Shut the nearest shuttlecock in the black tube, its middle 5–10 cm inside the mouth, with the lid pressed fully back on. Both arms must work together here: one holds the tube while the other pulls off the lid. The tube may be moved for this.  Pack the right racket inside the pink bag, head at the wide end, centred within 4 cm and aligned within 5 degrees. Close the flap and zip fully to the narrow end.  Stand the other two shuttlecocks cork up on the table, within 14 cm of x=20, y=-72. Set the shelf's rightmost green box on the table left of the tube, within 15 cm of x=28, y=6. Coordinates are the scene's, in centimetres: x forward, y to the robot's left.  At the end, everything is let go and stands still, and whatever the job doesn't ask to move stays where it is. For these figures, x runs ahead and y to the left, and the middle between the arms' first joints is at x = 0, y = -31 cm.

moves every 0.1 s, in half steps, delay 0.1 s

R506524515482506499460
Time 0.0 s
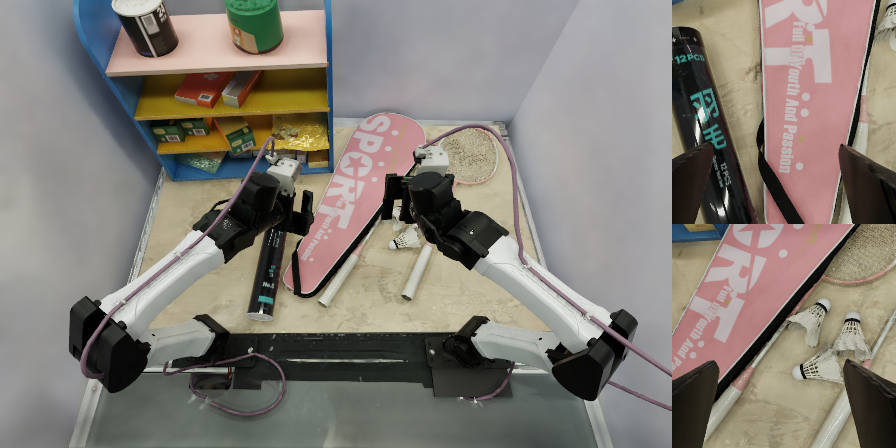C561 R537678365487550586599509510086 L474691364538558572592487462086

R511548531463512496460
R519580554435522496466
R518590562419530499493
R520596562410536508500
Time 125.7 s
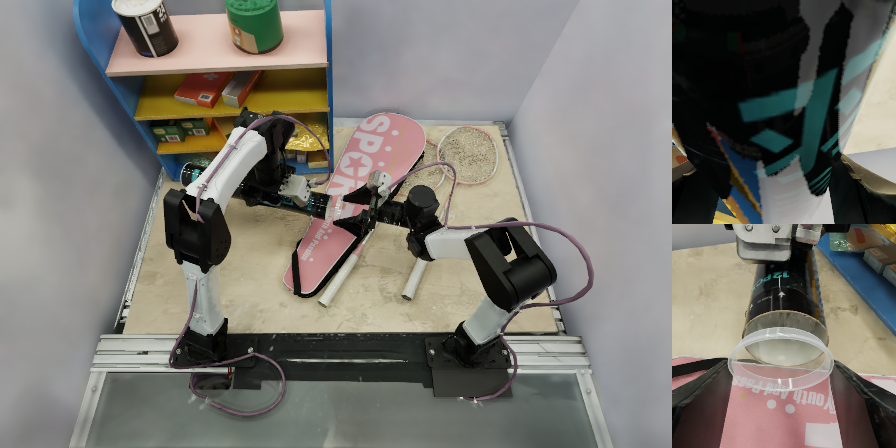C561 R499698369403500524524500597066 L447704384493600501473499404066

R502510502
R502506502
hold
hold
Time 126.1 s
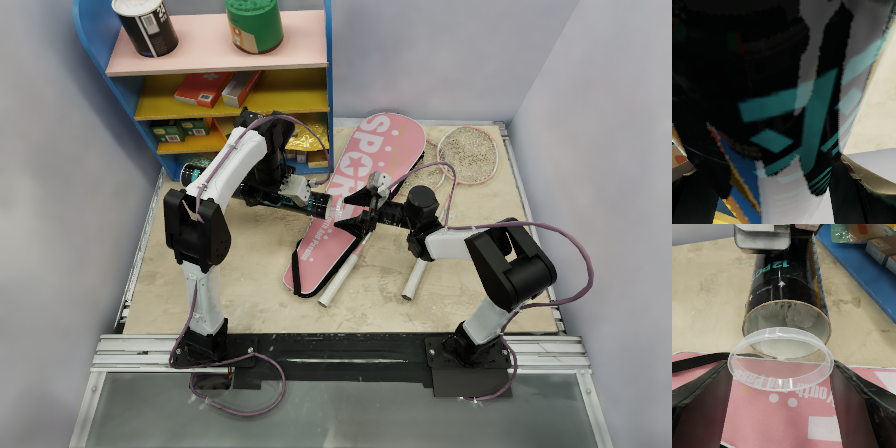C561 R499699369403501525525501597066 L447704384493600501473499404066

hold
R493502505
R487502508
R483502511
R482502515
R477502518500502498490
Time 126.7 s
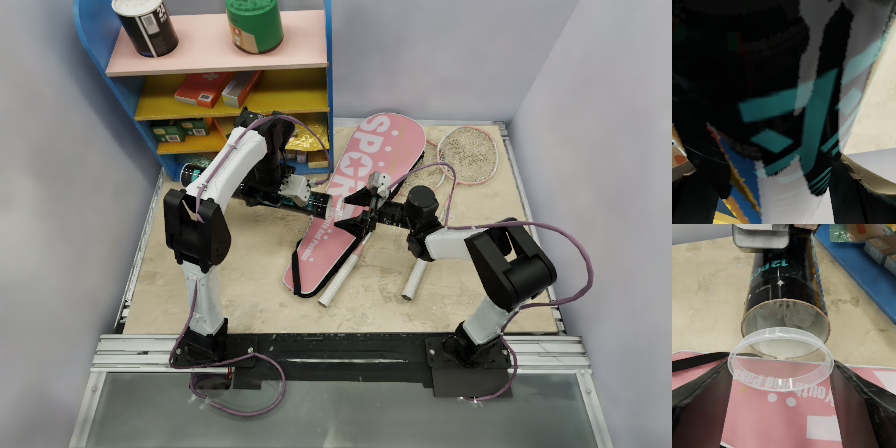C561 R499700369403502525525501597066 L447704384493600501474499404066

R473498519
R474492516
R478494512
R483496511
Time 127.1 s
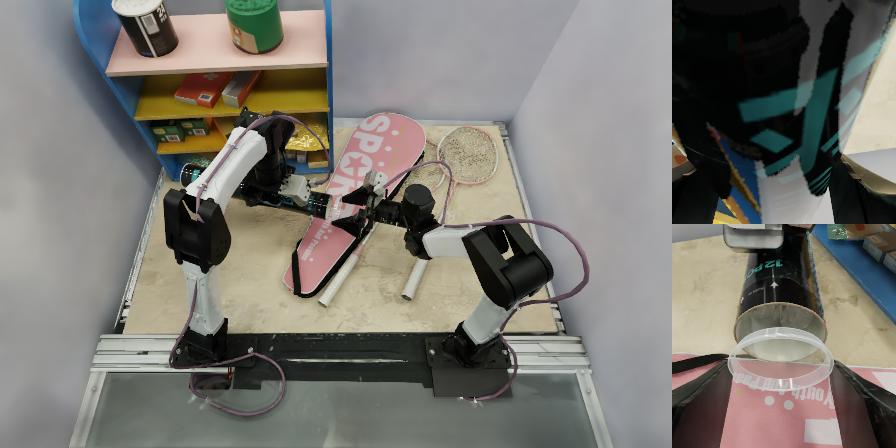C561 R498700370403503526526501597066 L447704384493600501474499404066

R483496509
R485494508
R483492509
R487494506
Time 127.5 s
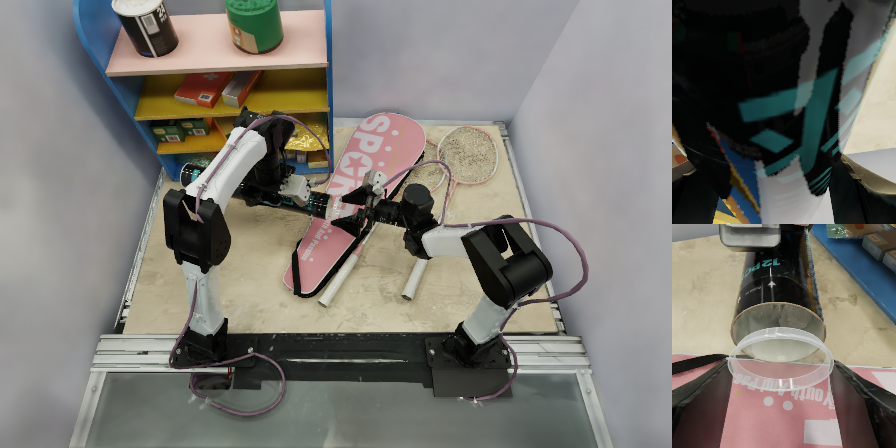C561 R497700371404503526526501596066 L447703384493600501474499404066

R492496503
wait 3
R496498501
R494496499
R492496499
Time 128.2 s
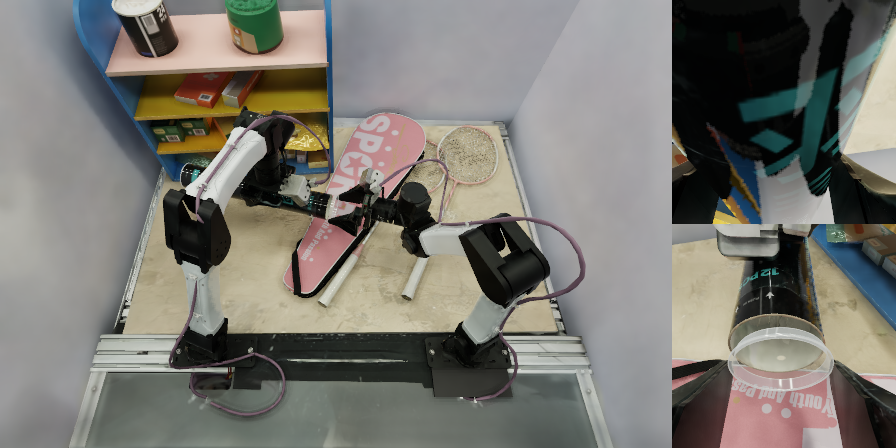C561 R496700372403502526526501597066 L447703384493600501474499404066

R490496500
R492498501
R492500501
R490500502
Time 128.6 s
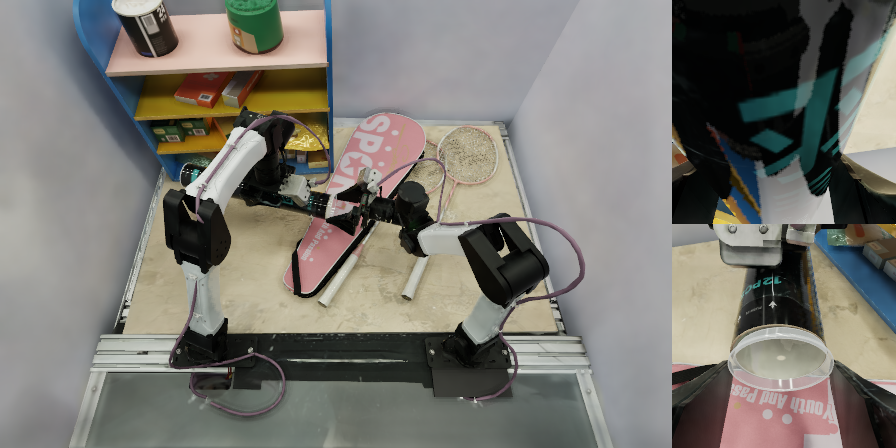C561 R494699372403502526526501597066 L447703384493600501474499404066

R486500502
R482496503
R483492505
R481492505
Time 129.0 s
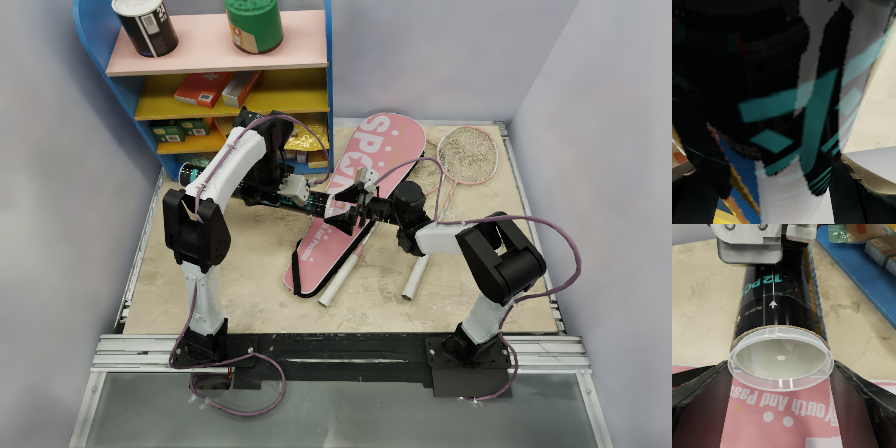C561 R493700372404503526526501597066 L446703384492600501474499403066

R478490503 L504502499
R482490503 L508502499
R486488500 L510502496
R489488498 L514502496
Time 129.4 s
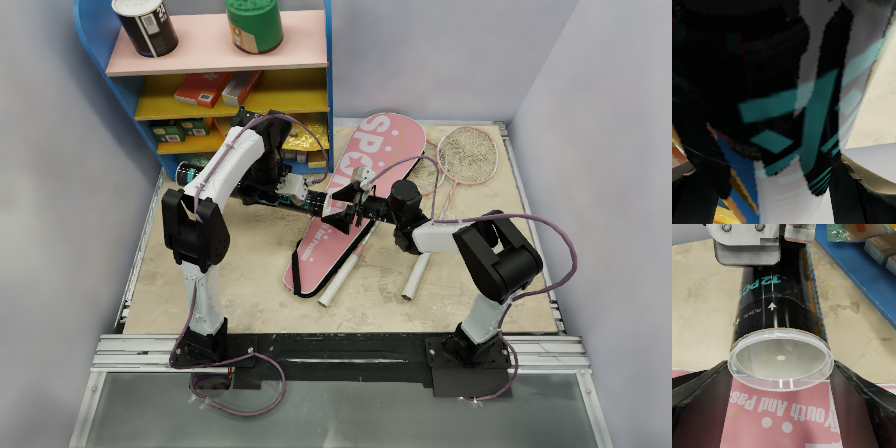C561 R491701373404504527527502596066 L444703385491600502475499403066

R489488498 L514504496
R489488498 L514504496
R489488498 L514502496
R495488497 L514502496
R503488495 L512502496
R505488493 L512502496
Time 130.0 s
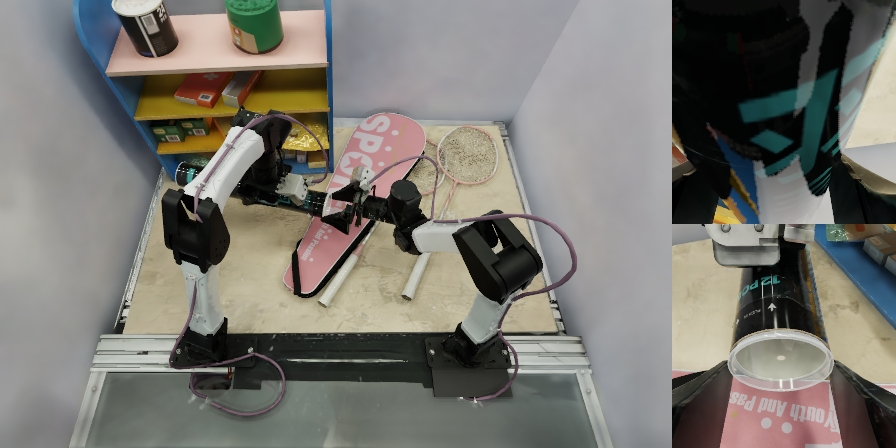C561 R491701373404504527527502596066 L444703385491600502475499403066

R511490492 L512502496
R517490491 L512502496
R518490489 L512502496
R517490491 L512502496
R517490491 L512502496
R517490491 L510502496
R515490490 L510502496
R515492490 L510502496
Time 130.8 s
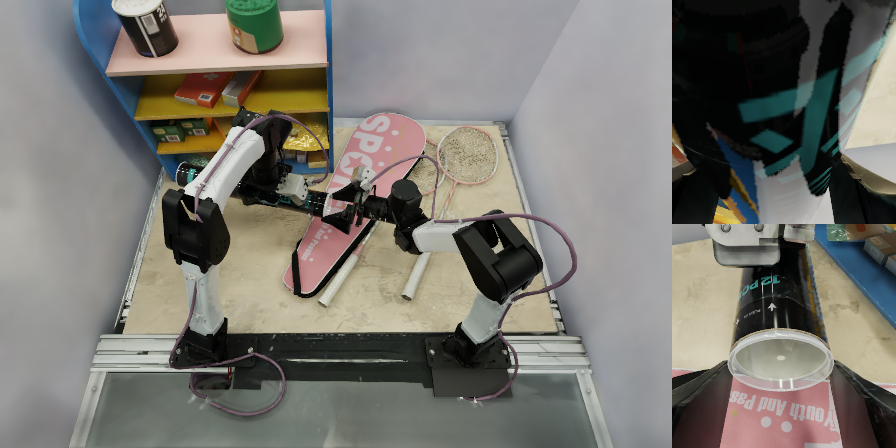C561 R492700373404504527527502596066 L445703385491600502476499403066

R513492490 L506502497
R509494493
R504496497
L494500501
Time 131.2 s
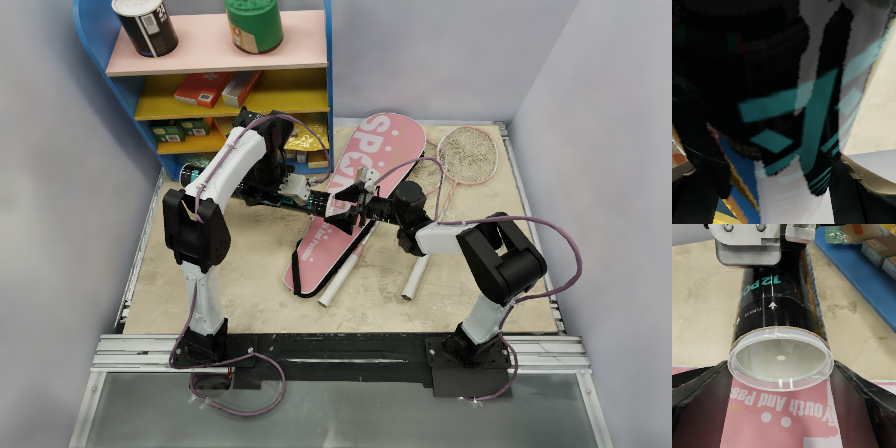C561 R493700372404503527527501596066 L447703384494600501475499403066

L492500501
L492500501
L492500501
L492500501
L492500501
L492500501
R510498496 L492500501
R517500495 L492500501
R523500492 L492500501
R521500495 L490498502
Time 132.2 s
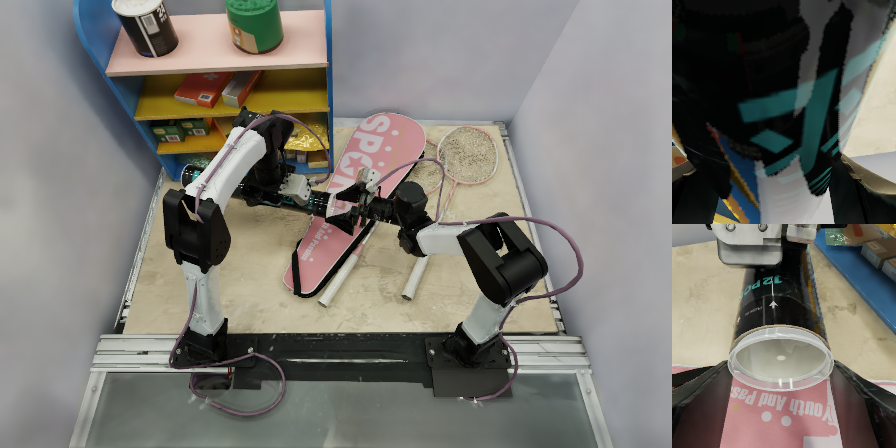C561 R494699372404502527527500596066 L447704384495600501474499403066

R521502493 L486498502501500506490
R521504493 L483498505501498508490
R525506492 L481498505502498510490
R527506494 L481496505502496510490
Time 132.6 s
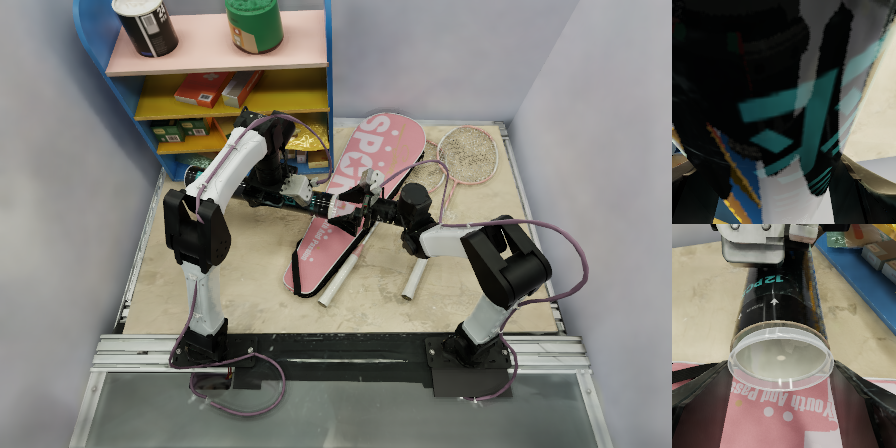C561 R496698371403501526526500597066 L449704384497600500473499404066

R526508498 L483498505501496508490
R520510499 L485498504503496508490
R514512500493502497490 L489498506503496506490
R510514500493502497490 L491500506
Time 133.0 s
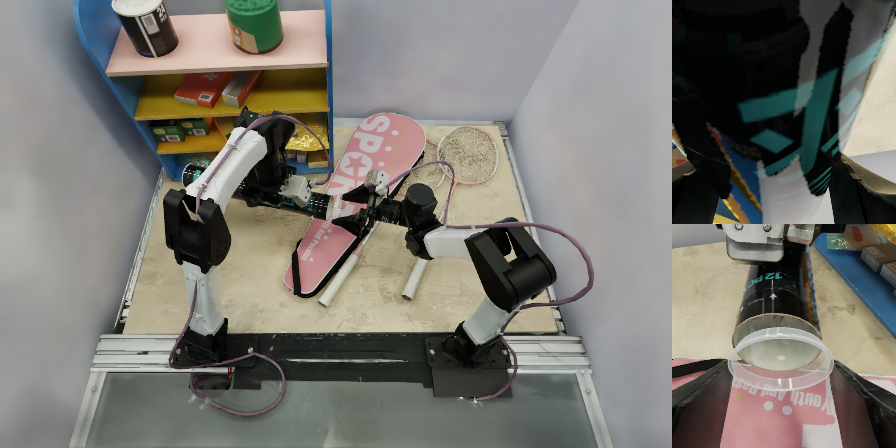C561 R498697370403500525525499597066 L447703383494600500472498404066

R510514500493502497490 L494500503
R510514500493502497490
R511512502493502497490
R506510501
